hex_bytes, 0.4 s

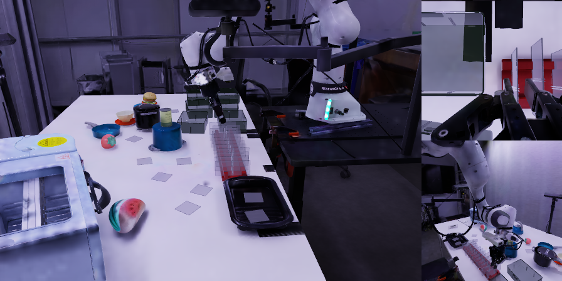R 46 459 1334, 38 93 3, 6 0 -100, 22. Camera 534, 0 38 92, 100 0 0

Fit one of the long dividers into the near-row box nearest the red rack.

7F9803849800807800C08
